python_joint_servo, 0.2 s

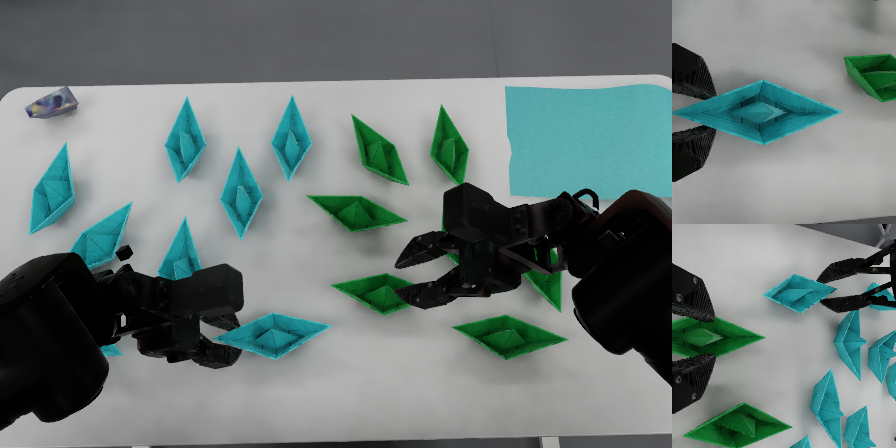R joints -29 -46 39 -111 -10 39 59, 418 -82 101, 5 66 -75, 100 -8 0, 31. L joints -31 58 -53 -125 8 54 -50, 349 148 34, 5 -41 -91, -99 -12 0, 24. Camera 152 1 857, 42 1 -91, 1 -100 0
right.servo_j([-0.501, -0.807, 0.685, -1.941, -0.183, 0.675, 1.035])
right.gripper.move(0.031)
left.servo_j([-0.535, 1.008, -0.933, -2.184, 0.144, 0.951, -0.868])
left.gripper.move(0.024)

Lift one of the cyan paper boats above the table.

left.servo_j([-0.535, 1.008, -0.933, -2.185, 0.144, 0.952, -0.867])
left.gripper.move(0.019)
